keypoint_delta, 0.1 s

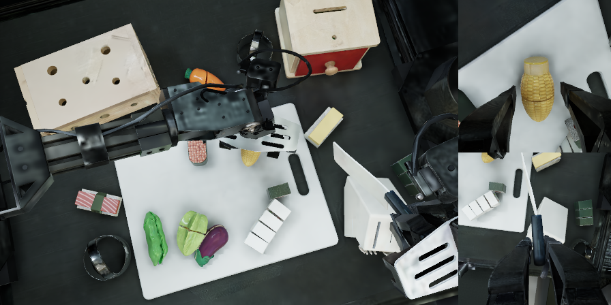R 207 481 18, -16 92 35, 90 0 43, 12. L 34 695 155, 11 99 5, 97 -9 -21, 51. Camera 725, -1 98 20, 100 1 0

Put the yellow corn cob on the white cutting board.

R511522545487493503477495503 L499502499503500501494500502
